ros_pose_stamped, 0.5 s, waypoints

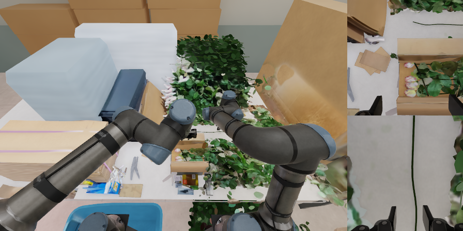R 624 -355 92, 0 0 -100, 100 -2 0, 37. L 332 -45 374, 34 1 -94, 1 -100 0, 87. Camera -54 -23 947, 68 1 -73, 1 -100 0
right_pose: {position: {x: 0.6245, y: -0.3551, z: 0.0919}, orientation: {x: -0.715, y: -0.699, z: 0.003, w: 0.001}}
right_gripper: {position: 0.0374}
left_pose: {position: {x: 0.3322, y: -0.0446, z: 0.3742}, orientation: {x: -0.985, y: -0.007, z: -0.171, w: 0.002}}
left_gripper: {position: 0.0869}

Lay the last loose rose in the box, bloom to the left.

right_pose: {position: {x: 0.6377, y: -0.3617, z: 0.0713}, orientation: {x: -0.715, y: -0.699, z: 0.001, w: -0.001}}
right_gripper: {position: 0.0366}
left_pose: {position: {x: 0.3323, y: -0.0447, z: 0.3742}, orientation: {x: -0.985, y: -0.007, z: -0.171, w: 0.003}}
left_gripper: {position: 0.0876}
